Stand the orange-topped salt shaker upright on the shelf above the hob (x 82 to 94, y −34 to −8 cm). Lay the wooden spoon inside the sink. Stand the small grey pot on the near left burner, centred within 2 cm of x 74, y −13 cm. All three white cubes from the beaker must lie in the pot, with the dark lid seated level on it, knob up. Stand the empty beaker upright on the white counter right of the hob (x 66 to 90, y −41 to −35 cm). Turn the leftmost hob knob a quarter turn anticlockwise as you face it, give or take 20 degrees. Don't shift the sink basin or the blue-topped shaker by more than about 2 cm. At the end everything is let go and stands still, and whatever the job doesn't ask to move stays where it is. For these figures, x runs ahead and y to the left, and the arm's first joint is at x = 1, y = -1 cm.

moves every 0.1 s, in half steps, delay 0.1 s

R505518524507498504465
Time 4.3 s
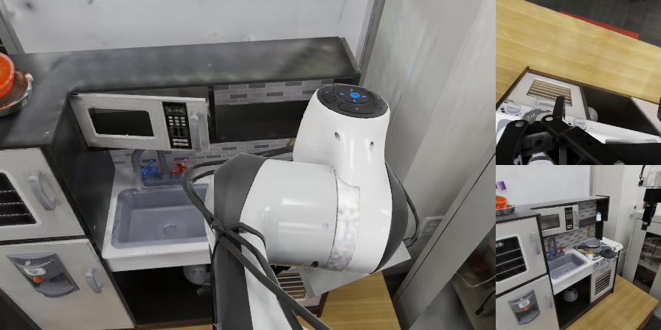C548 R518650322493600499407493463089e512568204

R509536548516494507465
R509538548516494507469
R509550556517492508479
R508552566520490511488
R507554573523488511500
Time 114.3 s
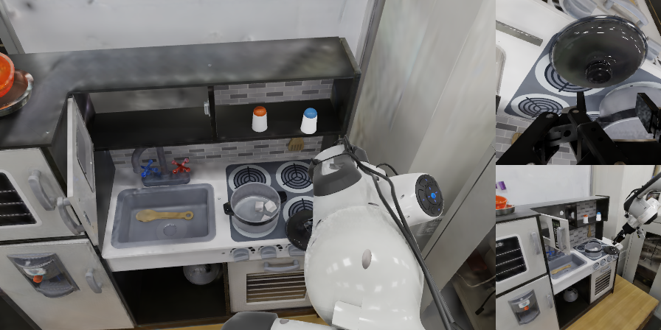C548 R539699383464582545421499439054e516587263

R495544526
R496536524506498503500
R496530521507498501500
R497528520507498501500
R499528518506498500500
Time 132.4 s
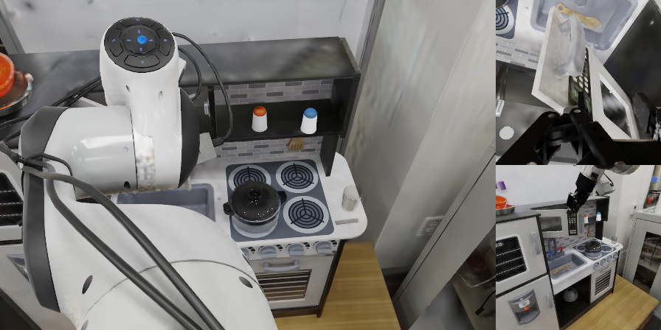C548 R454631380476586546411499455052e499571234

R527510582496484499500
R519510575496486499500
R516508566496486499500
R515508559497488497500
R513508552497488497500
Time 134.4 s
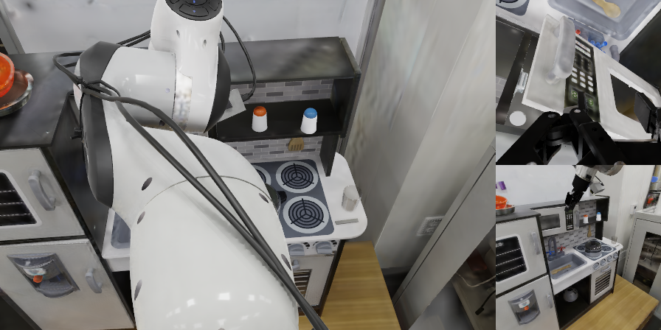C548 R460632398472587541416500445052e498579253

hold
hold
R499498496
R499498496
R499500496
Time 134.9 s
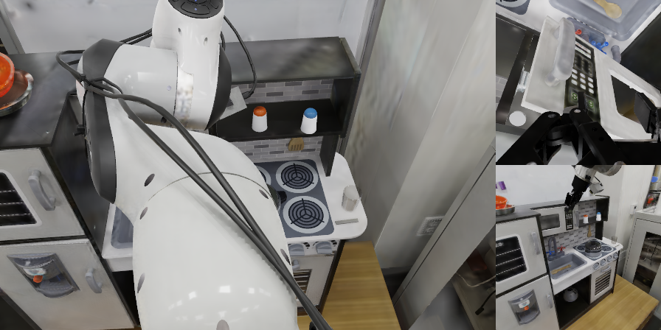C548 R459632399472587541417500444052e498579253

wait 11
R504500467
R508502438501502501500
R507500429
R517514422504506513500
R527530420509510523500
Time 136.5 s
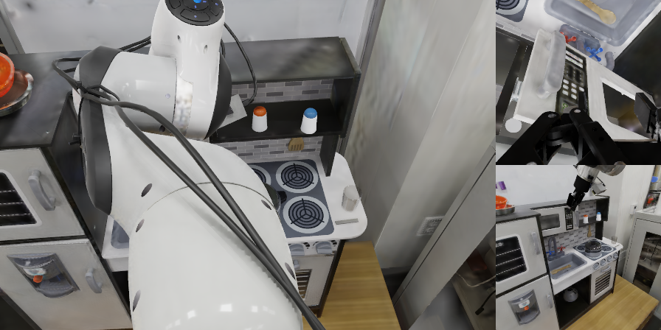C548 R460633393472587540417498445052e498577249

R532538430509510523500
R542554437510514527500
R544562443513518532500
R547570446515520539500
R552574447516522541500
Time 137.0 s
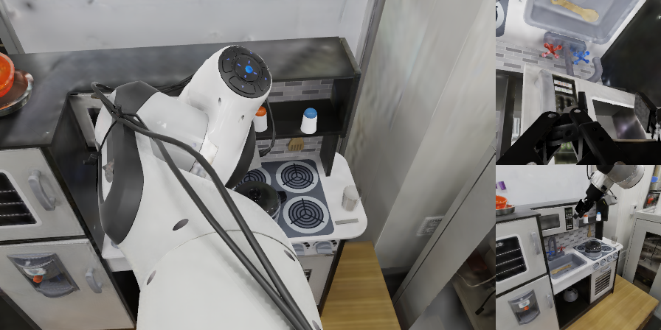C548 R464642382456576547415480452052e501571237

R554574447516522541500
R554570447516524541500
R553568451515524539500
R553568454513524538500
R552570458513526538500
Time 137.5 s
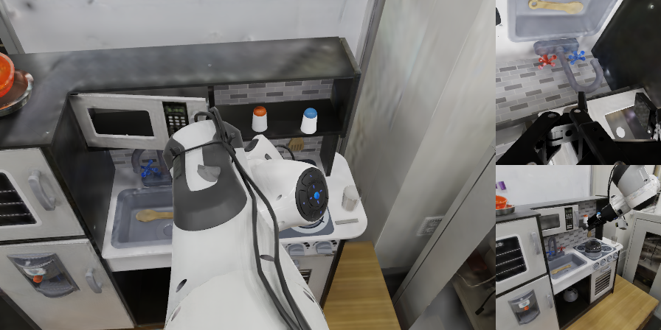C548 R473657374443556560418458462052e503570232

R549572461512524539500
R538548473512516528500
R535550478510516527500
R535556484510520530500
R527550490507516524500
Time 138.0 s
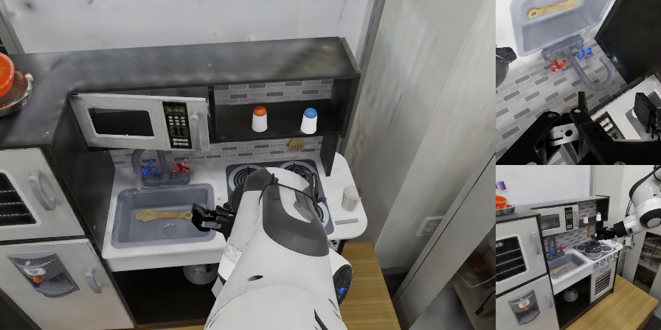C548 R479668367441539571424442470052e505570233

R532568490507518527509
R534576491507520530509
R530566495506518525505
R532578495505520524500
R533582498505524527500
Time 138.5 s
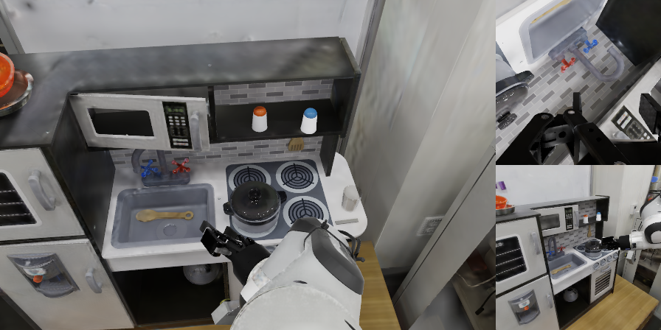C548 R483679364445526579433430476060e507572239

R527570501505520521500
R528582500505522524500
R530590501503526525500
R528578502503522523500
R527590501500524523500
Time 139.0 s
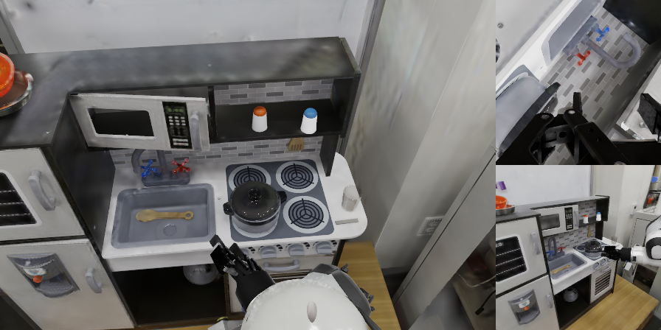C548 R487692362454514588443419483060e508577250

R527596504502526524500
R523584505502522521500
R521594504500524523500
R521600504500526525500
R518588507500522523500
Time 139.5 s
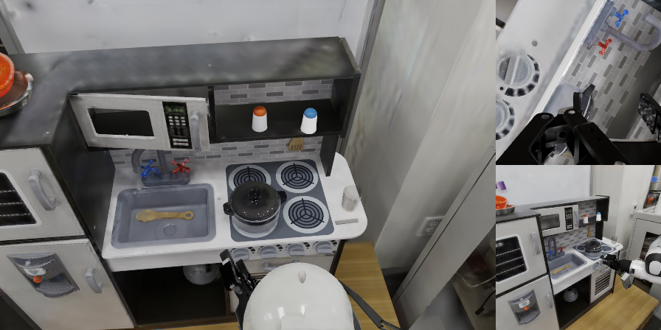C548 R491703362465507594453412490060e509585262

R517594505499524524500e539584580
R519594510500524525500e552588576
R520588514500524525500
R517572514500516517500
R512566514500512514500e557572544
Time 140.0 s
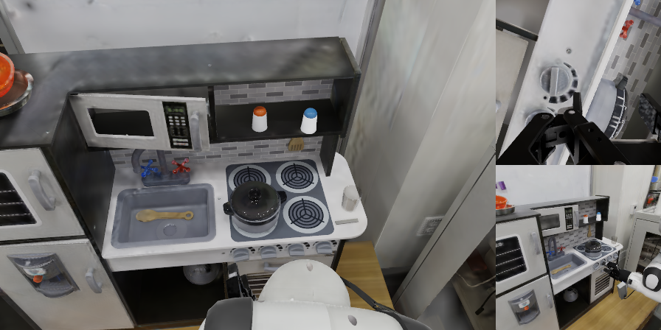C548 R494718360481502598467406496060e516597273

R509558514500512511500e561568535
R510552513500512511500
R511552511502510510500
R507548510500508508500e560562522
R502546510499508507500e562560516
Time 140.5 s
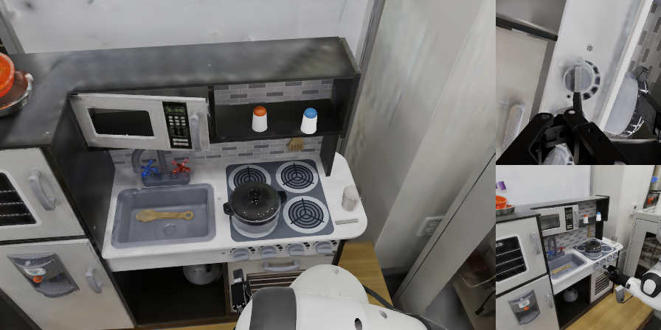C548 R496724361487501599473404497060e524605277

R500542508499506507500
R502542507502506507500
R500542506502504507500e561562509
R494536506498500548500e588566496
R494530506493500591500
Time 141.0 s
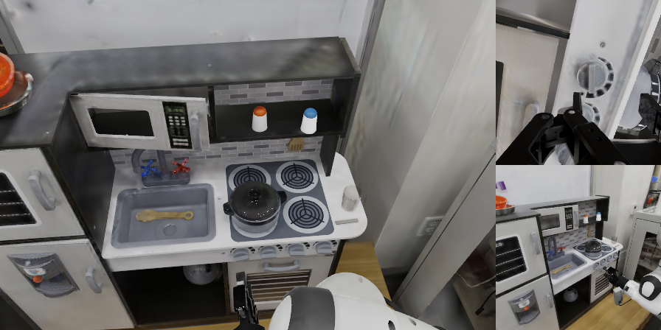C548 R497727361492500600481402498060e534612277

R502526507489500626500
R503528506485498642500e622576460
R496526507487496649500e617578455
R496526507485496653500
R494528506487496654500
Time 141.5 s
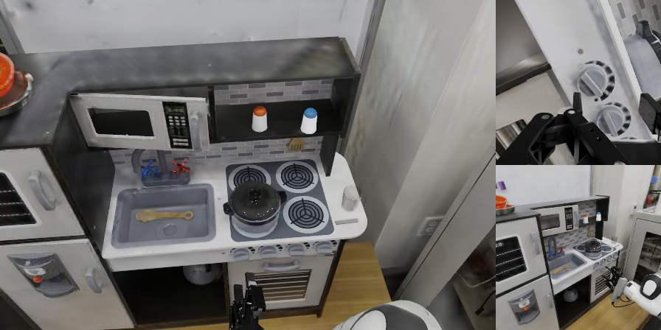C548 R498727361493499600551414503060e550620272

R492530506485496656500
R489530506489496612500
R487528507492496568500
R486528506495496534500
R482526504495494520500
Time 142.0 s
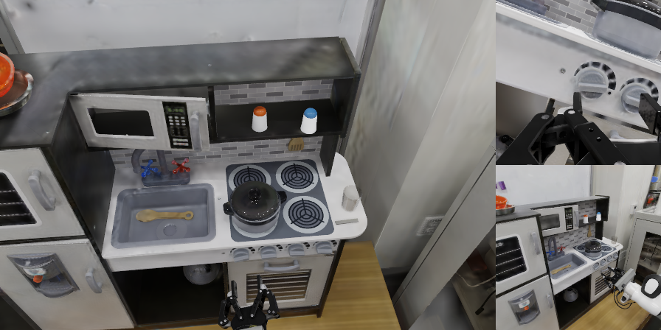C548 R499728361495499600595469504060e563629265

R482524504496492513500
R485522504496492510500
R489520503499494507500
R493516502499496504500
R494512500
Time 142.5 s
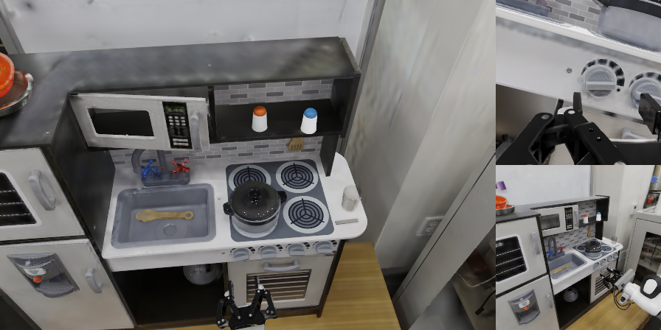C548 R497730362492500600596474507060e564631265

R497508497
hold
hold
hold
hold
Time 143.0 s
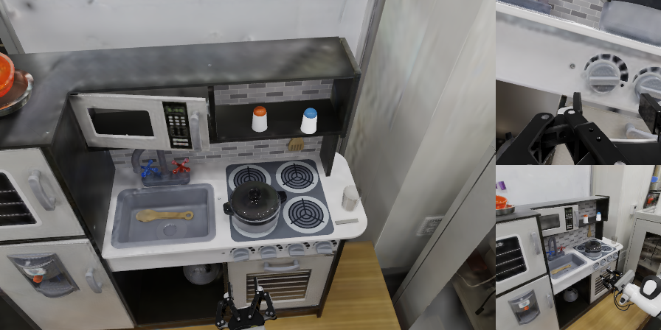C548 R497731362492501600597475508060e564632265

R499496501
R498496525
R496496547
R495496554
R495498557
R495500551
R498504545
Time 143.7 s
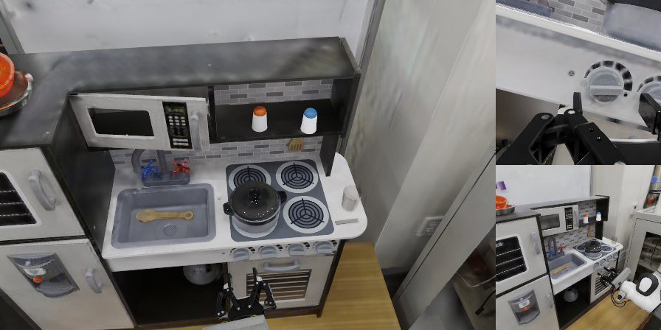C548 R496730369490499599596474509060e562633267

R499506533e506520500
R500506528496504501500e508524497
R502508524496506501500
R505508524496506501500
R506508525496506501500
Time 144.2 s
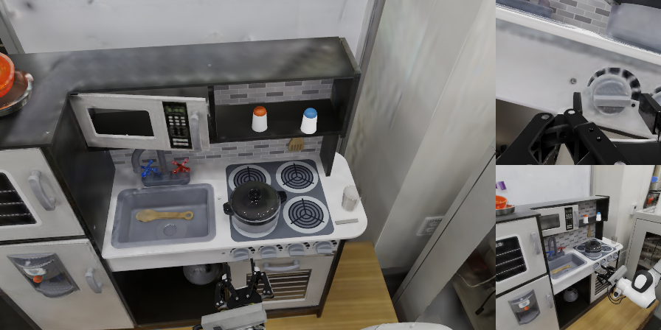C548 R495730374489499599596474510060e561633269

R506506525496506501500
R505506524496506501500e513526493
R504506518496506501500e513524493
R506506511496506501500
R509506506497506500500
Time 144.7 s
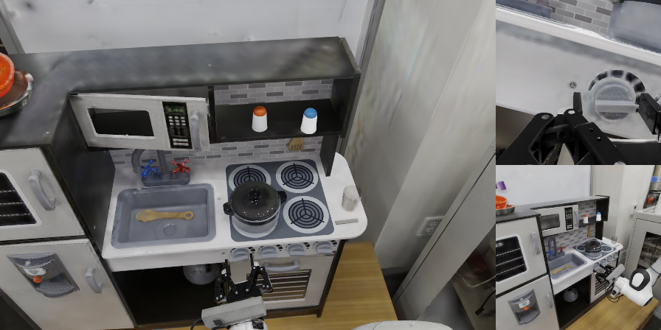C548 R495730377489499599596475511060e561635269

R509506503497506500500
R509504503497506500460
R509504503497506500460
R509502503497506497460
R504502501497504497460
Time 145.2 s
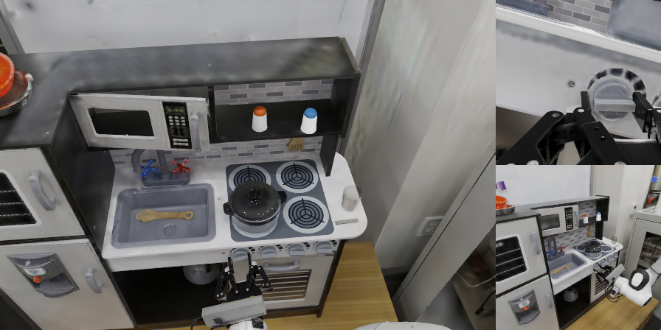C548 R496730378490500600596475509040e561636269

R497502500499502499461
R497502500500502500460
R497502500500502500460
hold
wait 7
R497502500501502473490
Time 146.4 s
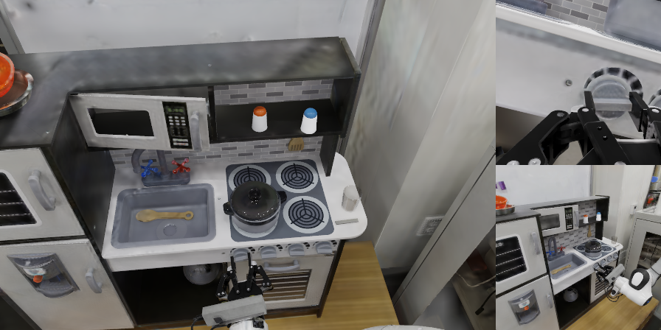C548 R496730378491500600596474509040e562637268

R497502500503502445490
R497502500507502412490
R497502500510500387490
R497502500512500373490
R497502500511498365490e421434546
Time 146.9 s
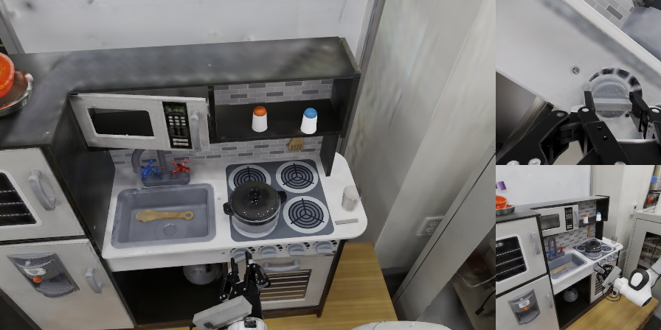C548 R496730378493500600571430505040e559634270

R499500499511498363490e423436542
R499500499509496361490
R499500499509496367490
R499500499508496371490e433450529
R499500499504496409490e448460519
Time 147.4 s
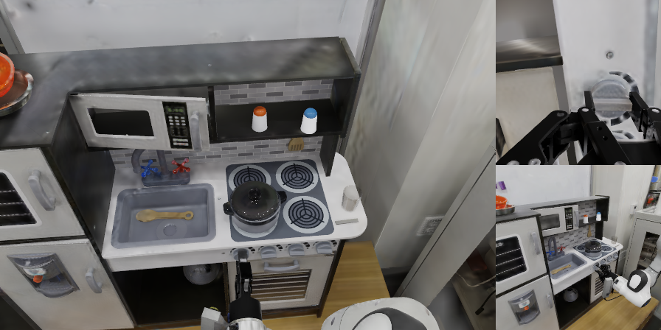C548 R496730378494499600496400499040e550628276

R499500499501496445490
R499500499498496473490
R499500499498496484490
R499500499498496490490
R499500499498496493524
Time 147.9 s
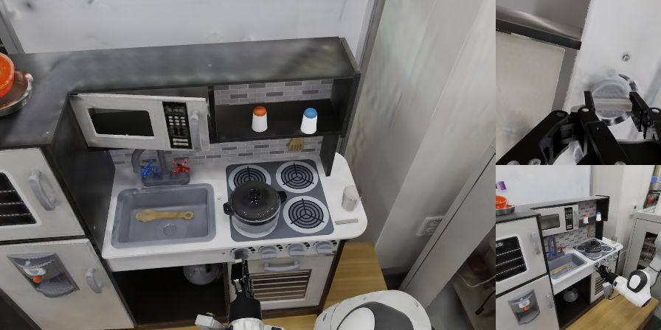C548 R496730378493499600476403498040e547626277

R499500499498496493524
R499500499497496494524
R499496501500496494517
R500488503501496496508
R503484506
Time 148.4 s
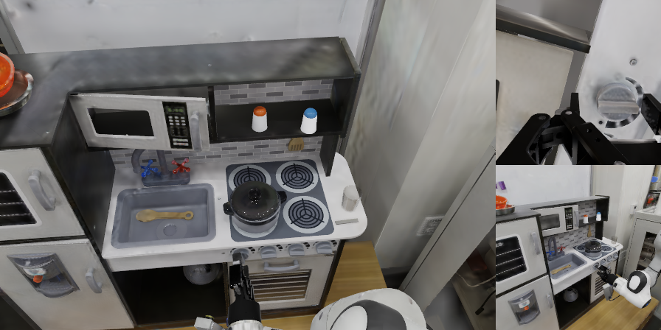C548 R495732377493501600474404499064e546626278

R504484504
R503490500
R501498496
R498504493
R498506493
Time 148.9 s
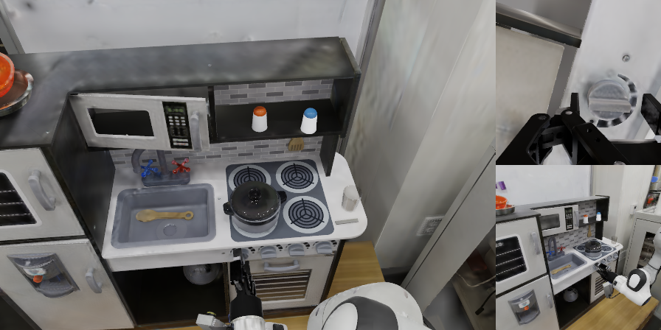C548 R496730378492500600472404497064e544623278

R498504493
R502500466
R505496443
R508492438
R513462415e556476454
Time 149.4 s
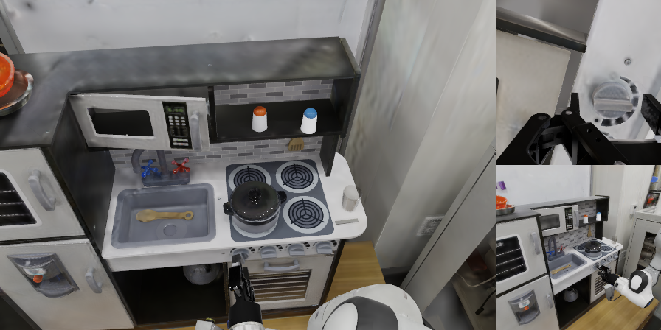C548 R495732374491502600473404499064e545622277

R517436399e566458435
R516436418507502498500
R515446445506502497500
R505458474507500496500
R497464494510500496500
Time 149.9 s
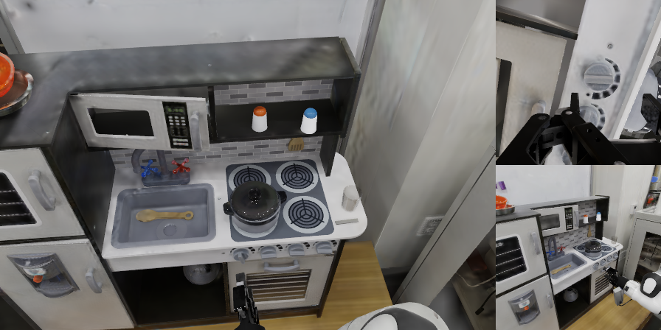C548 R498728360492504600475403502064e551618271

R493468502510498496500
R494472503510500496500
R499480501507500496500
R503488500
R506494500
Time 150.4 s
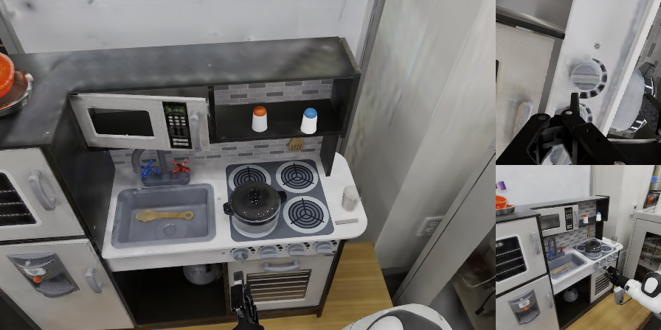C548 R497724360491501600473404498064e551616270

R504500499
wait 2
R496504501
R497504503
R497504503
R499504501
R499504501
R499504501
R499504501
R499504501
R500504503
hold
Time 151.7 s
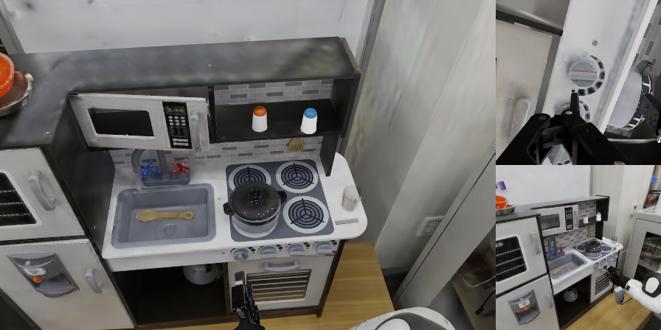C548 R497724360491500600473404498064e552617269

hold
hold
hold
hold
hold
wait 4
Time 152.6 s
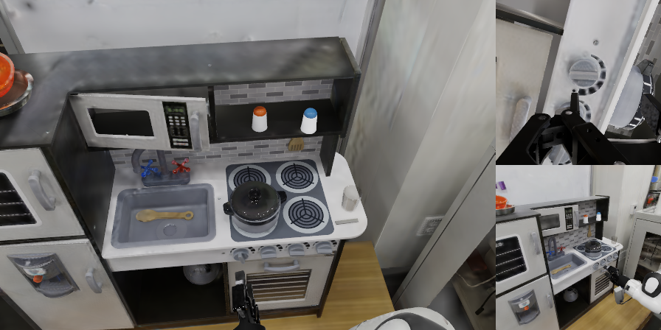C548 R498724360492500600473404498064e553617269

hold
hold
hold
hold
hold
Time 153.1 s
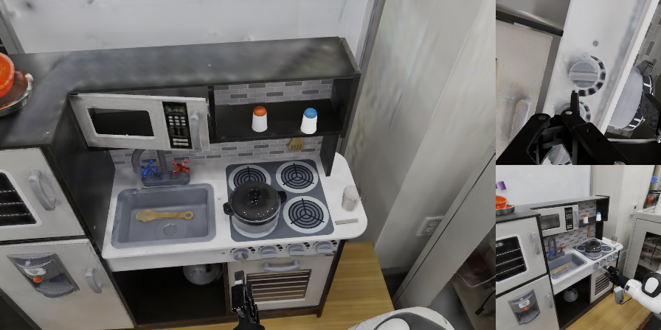C548 R497724360491500600473404498064e552617269

hold
hold
hold
hold
hold
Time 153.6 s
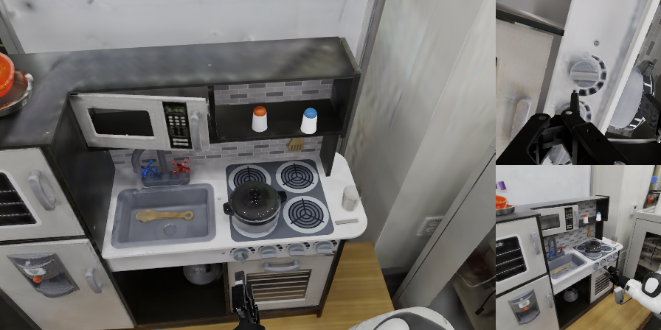C548 R497724360491500600472404498064e552617269

done
